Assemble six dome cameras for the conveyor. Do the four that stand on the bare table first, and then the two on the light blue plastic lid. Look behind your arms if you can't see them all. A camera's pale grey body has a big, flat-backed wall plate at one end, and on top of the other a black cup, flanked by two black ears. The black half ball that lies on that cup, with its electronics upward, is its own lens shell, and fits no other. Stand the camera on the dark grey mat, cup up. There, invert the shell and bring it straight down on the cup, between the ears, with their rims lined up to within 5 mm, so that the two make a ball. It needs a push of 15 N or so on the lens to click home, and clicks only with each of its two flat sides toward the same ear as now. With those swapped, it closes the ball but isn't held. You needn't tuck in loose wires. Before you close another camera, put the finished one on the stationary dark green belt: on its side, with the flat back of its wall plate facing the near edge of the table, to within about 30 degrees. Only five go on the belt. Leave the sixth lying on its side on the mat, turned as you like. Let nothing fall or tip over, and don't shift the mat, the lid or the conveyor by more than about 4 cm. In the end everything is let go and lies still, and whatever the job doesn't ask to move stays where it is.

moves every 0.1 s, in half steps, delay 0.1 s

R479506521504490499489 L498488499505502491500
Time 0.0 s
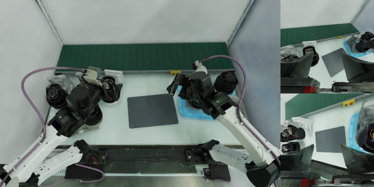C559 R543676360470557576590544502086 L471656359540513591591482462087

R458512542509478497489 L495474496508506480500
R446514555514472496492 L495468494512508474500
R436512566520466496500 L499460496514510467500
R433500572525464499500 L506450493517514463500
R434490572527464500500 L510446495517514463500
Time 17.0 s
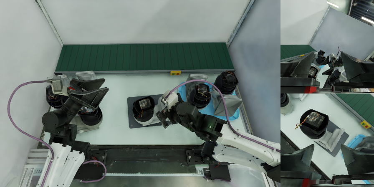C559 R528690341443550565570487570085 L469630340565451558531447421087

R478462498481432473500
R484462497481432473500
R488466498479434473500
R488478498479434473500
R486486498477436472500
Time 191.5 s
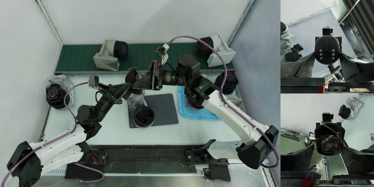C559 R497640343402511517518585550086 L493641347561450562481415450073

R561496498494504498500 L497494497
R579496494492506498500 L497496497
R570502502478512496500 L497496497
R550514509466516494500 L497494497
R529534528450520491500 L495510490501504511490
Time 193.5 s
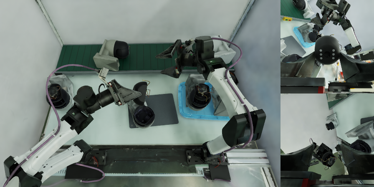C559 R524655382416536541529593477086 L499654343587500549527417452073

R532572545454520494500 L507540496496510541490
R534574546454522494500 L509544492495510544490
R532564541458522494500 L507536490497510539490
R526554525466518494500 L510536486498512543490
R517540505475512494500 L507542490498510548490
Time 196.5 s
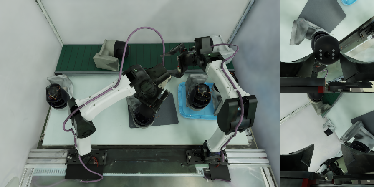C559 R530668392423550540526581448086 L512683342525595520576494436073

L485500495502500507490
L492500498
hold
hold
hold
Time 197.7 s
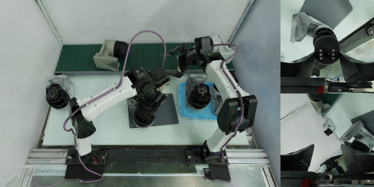C559 R530668392423550539526581448086 L508686341518597519575500434073

L504508501
L504516501
L502522501
L503518503
L505512504502500494490
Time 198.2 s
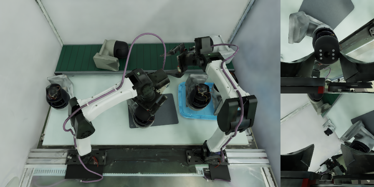C559 R530668392423550539526581448086 L508689340517597519575500434073

L507502504502500492490
L507496504502500492490
L503494503502500494490
L502494501
L496494505
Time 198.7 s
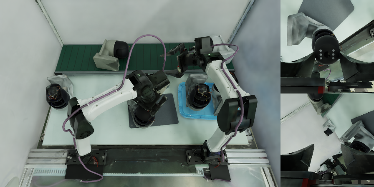C559 R530668392423550539526581448086 L508691341518596520575500433073

L491492508502500499490
L488492513
L487494515
L490496514
L490496512
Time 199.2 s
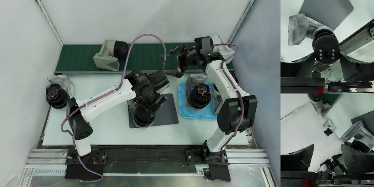C559 R530668392423550539526581448086 L508690341519596520573500432073

L491496508
L491496508
L491496508
L491496508
L491496508
L493498508
L494498505
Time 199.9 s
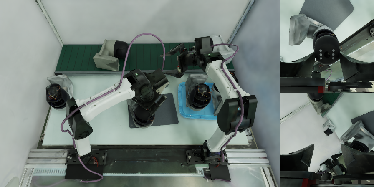C559 R530668392423550539526581448086 L507690342519596520574499432073

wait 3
L498504499501500502490
L498510499
L499512498507502506490
L499514498508504509490
L501516496511504514490
L502518499514506515490
L504520495514506517490
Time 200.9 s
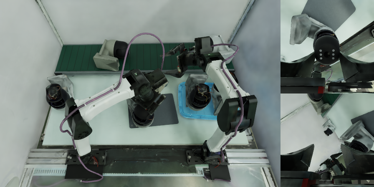C559 R530668392423550539526581448086 L507690343518596522574502433073

L506524493513506519490
L506528493513506519490
L508532494513506520490
L505532497509504519490
L504532499506502516490
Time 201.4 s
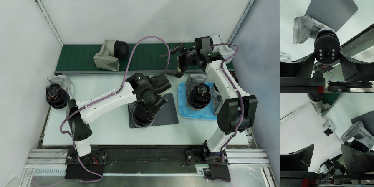C559 R530668392423550539526581448086 L507690341514595529571511430073

L503528503504500514490
L501526502503498511490
L501526502503498511490
L502526501503500511490
L502524501501500511490
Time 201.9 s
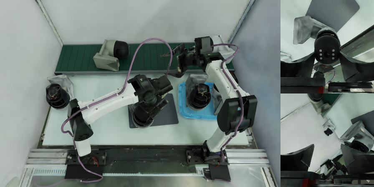C559 R530668392423550539526581448086 L508691341512594530570514430073

L502518501500498506490
L498510499
hold
hold
hold
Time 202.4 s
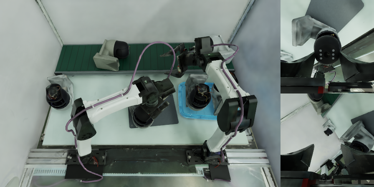C559 R530668392423550539526581448086 L508694342508595531569517430073

L501496498
L501494498
L501494498
L501494498
L501496498
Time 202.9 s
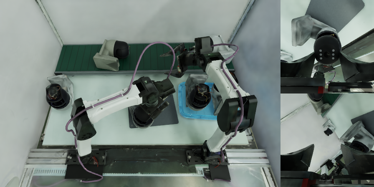C559 R530668392423550539526581448086 L508694341508595531570517430073

L501494498
L500496500
L500496500
L501496498
L501496498
L501496498
L500496500
L501496498
L501496498500502500514
L501496498500502500514
L500496500500502500514
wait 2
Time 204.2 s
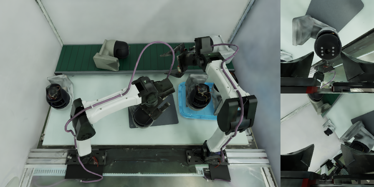C559 R530668392423550539526581448086 L508693341508595531570517430086

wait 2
L507480504
L510456507
L510460507
L505488504
L495520496495500511460
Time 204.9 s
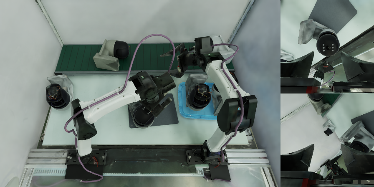C559 R530668392423550539526581448086 L510685342513593534570515431086

L497528497495500511460
L500524500495500509460
L502524501496500507460
L502522501496500507460
L502514501497500503471
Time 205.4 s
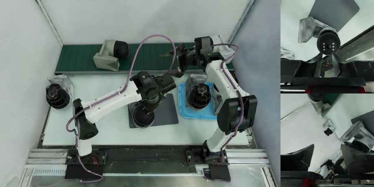C559 R530668392423550539526581448086 L509686342509594532570517430018

L500506500499500502494
hold
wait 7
L496502499
L492506498
L492508498
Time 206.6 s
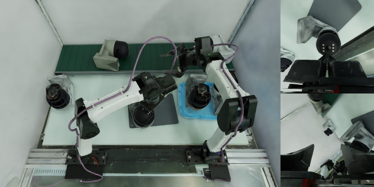C559 R530668392423550539526581448086 L508689342507595530569518430000

L494502500502500494500
L496494501505500491500
L496488501505500489500
L498494499503502490500
L498500499502502492500
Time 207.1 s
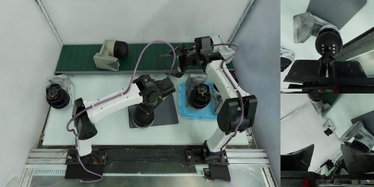C559 R530668392423550539526581448086 L506692341505595530569518430000

L500500500502502492500
L500504500502502494500
L498508499
L498510499
L497516497
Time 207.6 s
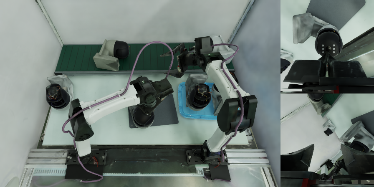C559 R530668392423550539526581448086 L506693340508595531569517430000

L495520496
L493522496
L491526495
L490532493
L490534493498500508500
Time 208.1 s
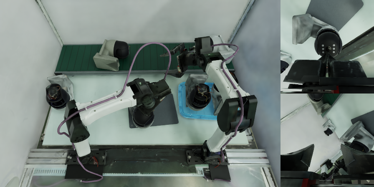C559 R530668392423550539526581448086 L505693340512594532570515430000

L488540492497500510500
L487544494495500511500
L483548493495500511500
L481554492494500513500
L481558488493500515500
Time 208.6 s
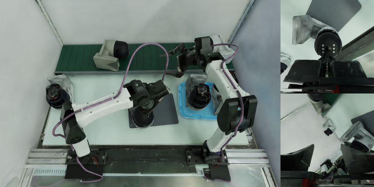C559 R530668392423550539526581448086 L505693340516593534570514430000

L481562488492500519500
L500500500500500500500
L500500500500500500500
hold
hold
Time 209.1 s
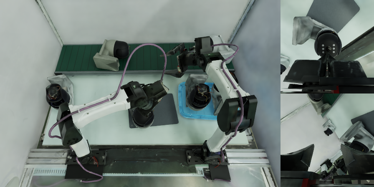C559 R530668392423550539526581448086 L505693340518592536571513431000

L482480505501502504540
L463456512502504509540
L456446514503506509540
R488510492491504495490 L438448525507508512539
R477518485483506489490 L424462531509510513535
R469526478475508484492 L408472535512514516523
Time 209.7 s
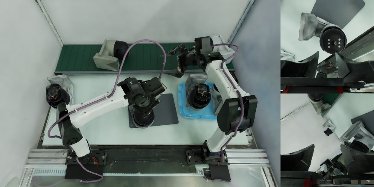C559 R530669392423551539527581447080 L500689342514592536568517429063

R470524481479506485500 L425476526511512512500
R469532478475508484500 L425480526511514514500
R471542479472510483500 L426484530510514516500
R467546478466512480500 L412490536509514519500
R472542483472510483500 L430488531508510515500
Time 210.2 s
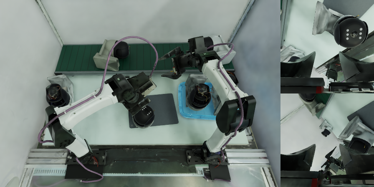C559 R525670387428560535531573439076 L485687347507592539561526426075

R474548484470512481500 L430484531506510514500
R473560486466514480500 L430484531506512516500
R468568482461514476500 L414488537502510521500
R470562487466510480500 L429490529503508518500
R473564486466512480500 L431488529501508519500
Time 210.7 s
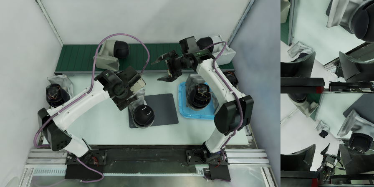C559 R520672383435569530535563431076 L471686354499592540556534424075

R475568484465512477500 L428492531498508522500
R468568480461514476500 L416492537496506526500
R472562483468510480500 L430492531498504520500
R474566482467512478500 L432494532495504524500
R477568479466514475500 L431498534490504526500
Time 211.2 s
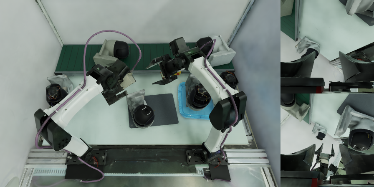C559 R514676379441578522537550422076 L457685360488591539551539423075

R469568478462514474500 L418502542486502531500
R475564480467510478500 L435500537491500524500
R475566478466512475500 L438494540491502524500
R478568475464512475500 L435490541491504524500
R473568473462514472500 L423490548489502528500
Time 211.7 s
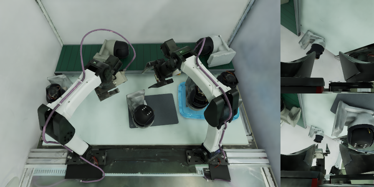C559 R509680376448585514537537415076 L445687366474591532545540421075

R476564474468510476500 L436492539491502522500
R480568471466512473500 L434494539489504522500
R480566471465512471500 L435492543489506522500
R474568469463512470500 L424494552486504525500
R480564471466510473500 L435494541488502519500
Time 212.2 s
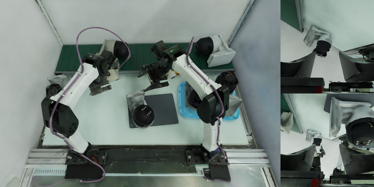C559 R503684373456590504536522410076 L432688373462589525540540418075

R493560473473508477500 L435496541485504521500
R508552481479508479500 L435494543486508519500
R510542488486506483500 L424494552485508523500
R507540492488506486500 L435496541487506517500
R504540493488504486500 L435498543484506518500
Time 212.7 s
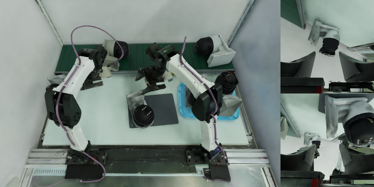C559 R501687370460592498535513407076 L419690381453586517535536414075

R502538492489504486500 L434498545482510518500
R502532494491502489500 L423498554482510520500
R500516494495500494500 L436500539485508516500
L434500541483506516500
R501496498 L434498545483508516500
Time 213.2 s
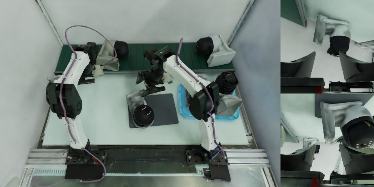C559 R501692370466594493534506406076 L407692388445583509530529409075

R500496500 L429496556483508516500
R500496500 L438500540483508516500
R500496500 L441500528481506515500
R500496500 L451496523483508514500
R500496500 L457490527486506512500
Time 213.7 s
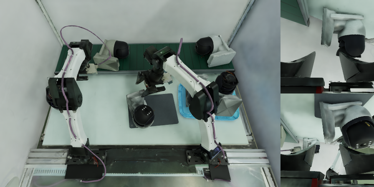C559 R501692369466594493534505406076 L397694396440580504525524406075

R500496500 L460494521486506511500
R500496500 L462494516487504509500
R500496500 L468496509489502509500
R500496500 L472494508489502507500
L474494509491502508500
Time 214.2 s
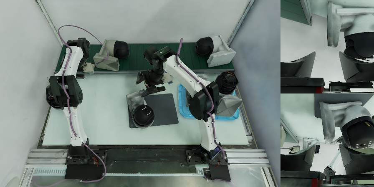C559 R501692369466594493534505406076 L391694401437577502522520404075

R500496500 L474494509491502508500
L475494507491502508500
L480494504492502506500
L485494502494500505500
L488494498
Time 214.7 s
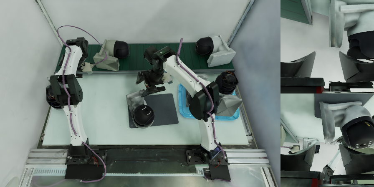C559 R501692369466594493534505406076 L388695403435576500520518404075

L490492499
L490492499
L490492499
L492496498
L495498496
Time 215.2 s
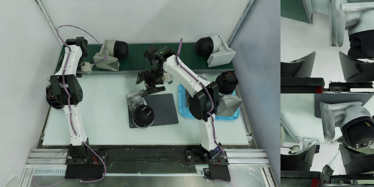C559 R501692369466594493534505406076 L388694403434576500520517404075

hold
hold
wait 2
R493510494502496501500
R485522487502490501500
R478540483500488500489
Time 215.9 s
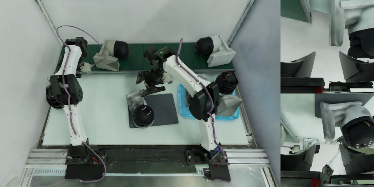C559 R501692370466594494534506406076 L387694402434575498520516403075

R470556481500488500489
R469564484500492500492
R473564492
R475552499
R480536502
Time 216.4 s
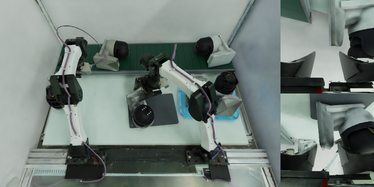C559 R498701366467594492539506408065 L387694402434575498520516403075

R483532501
R486534498
R489538495
R490540493
R489540495
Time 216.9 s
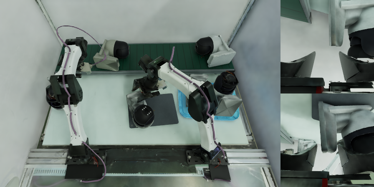C559 R496704367465594494540509409065 L387694402434575498520516403075

R487538494
R489538495495502496500
R492536493495502496500
R493534494493502496500
R497534495493502496500
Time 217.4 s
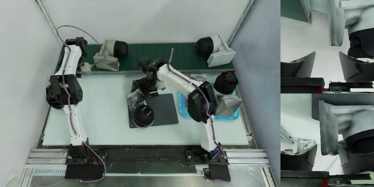C559 R494706367464593495540510409065 L387694402434575498520516403075

R498530493493502496500
R498530493493502494500
R498532493493502494500
R498528493493502494500
R499526496493500494500
